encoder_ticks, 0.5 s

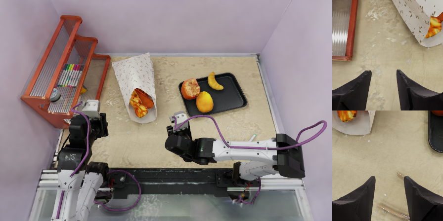R joints 78 76 47 -18 51 37, 183 -22 149, 84 25 -48, 30 -95 3, 42. L joints -5 26 40 -46 -3 -3, 198 295 201, 85 -2 -53, -2 -100 0, 41. Camera -155 24 977, 47 -1 -88, -1 -100 0
2934,2912,2586,1843,2624,2474,42,1994,2341,2508,1527,2010,2018,41

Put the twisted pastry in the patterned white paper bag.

2931,2909,2586,1849,2622,2471,42,1994,2341,2508,1527,2010,2018,42
